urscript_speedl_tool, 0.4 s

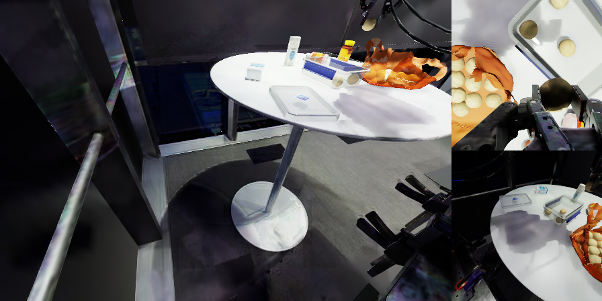R 492 34 749, -4 100 6, -92 -6 39, 38. Camera 226, 3 64 77, 100 -4 0

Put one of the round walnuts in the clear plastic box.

speedl(in_tool([0.068, 0.074, 0.046, 0.02, 0.05, 0.25]), a=5)
rq_move(255)
